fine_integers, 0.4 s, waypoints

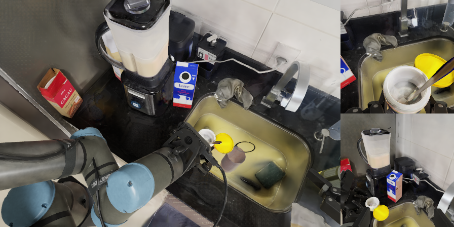R 379 -180 563, 44 82 -38, 88 -47 0, 87. L 369 27 344, 73 -20 -65, -28 -96 -2, 52. Camera 146 -5 939, 37 24 -89, 55 -84 0
37919,-17974,56342,-18986,-11417,-12800,8703,36899,2745,34355,27368,-4075,12596,5233

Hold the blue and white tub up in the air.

37908,-17973,56316,-18997,-11421,-12804,8760,37244,6840,28475,27345,-9208,9023,1171
